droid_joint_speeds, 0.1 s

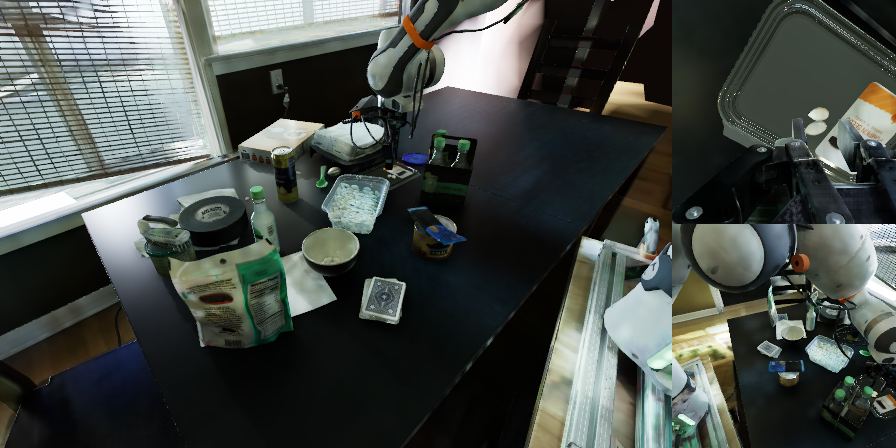R joints -29 44 4 -94 -5 136 140, 614 -287 50, -3 1 -100, 33 -95 -2, 30. Camera 192 502 480, 51 -63 -59, -79 -61 -4

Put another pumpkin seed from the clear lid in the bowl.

[-0.01, 0.06, 0.00, 0.02, 0.00, 0.05, -0.01, 0.65]
